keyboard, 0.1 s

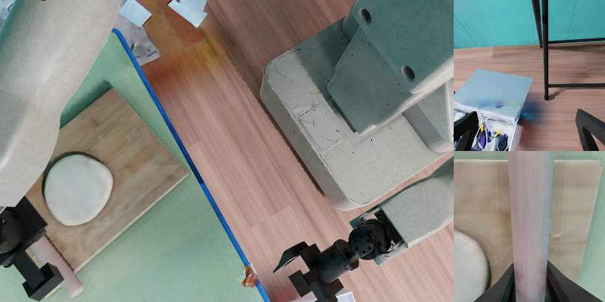R -304 723 19, 0 100 -1, -74 0 -67, 27. L 132 993 -86, -63 62 -47, -51 13 85, 89. Base. Camera 763, 0 98 20, 100 0 0

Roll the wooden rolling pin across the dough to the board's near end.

R> d11 r1 w10 x15
